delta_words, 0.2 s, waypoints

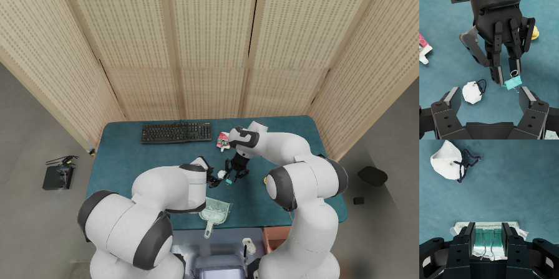R 121 1097 513, -38 80 -46, 87 14 -48, 28. L 37 1028 498, 63 68 37, 53 -2 -85, 65. Camera 1193, 1 82 57, 100 -1 0

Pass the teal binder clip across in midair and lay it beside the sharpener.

R left 32 up 13 away 24 tipnear 9 cw 20 tipleft 1 close 28 L left 2 down 15 away 5 ccw 1 tipleft 2 open 1
